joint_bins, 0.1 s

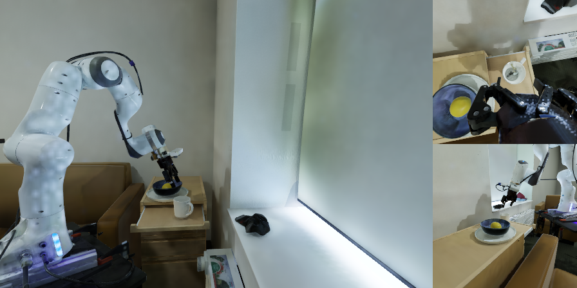R joints 10 21 -2 -124 -49 149 -74, 595 33 137, 24 -36 -90, -84 -54 -1, 88. Camera -207 -847 516, 79 60 -13, 61 -79 0

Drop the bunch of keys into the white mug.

128 128 128 128 128 128 128 254
